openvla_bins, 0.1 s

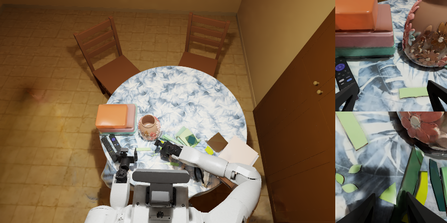R -39 268 1430, -45 9 89, 46 -83 32, 39. L -259 253 1316, 3 -60 80, 100 3 -2, 89. Camera 1401, 1 -49 -87

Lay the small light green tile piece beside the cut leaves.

129 127 129 128 128 128 113 128 128 128 128 128 128 252
